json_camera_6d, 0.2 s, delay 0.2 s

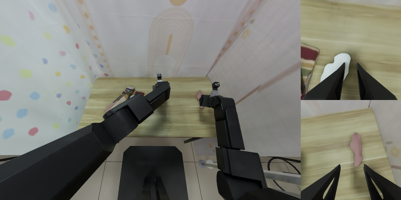R 347 3 606, 8 -7 99, 99 12 -7, 57. L 64 -56 705, -2 12 99, 100 -8 3, 30. Base. Camera 629, 0 -50 -87
{"right": {"position": [0.347, 0.003, 0.606], "rotation": [0.115, -0.990, -0.079, 0.990, 0.121, -0.074], "gripper": 0.057}, "left": {"position": [0.064, -0.056, 0.705], "rotation": [-0.085, -0.990, 0.116, 0.996, -0.082, 0.034], "gripper": 0.030}, "base": [0.000, 0.000, 0.000]}

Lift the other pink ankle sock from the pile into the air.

{"right": {"position": [0.346, 0.003, 0.606], "rotation": [0.115, -0.990, -0.078, 0.990, 0.120, -0.073], "gripper": 0.058}, "left": {"position": [0.017, -0.068, 0.678], "rotation": [0.018, -0.994, 0.108, 1.000, 0.017, -0.016], "gripper": 0.041}, "base": [0.000, 0.000, 0.000]}
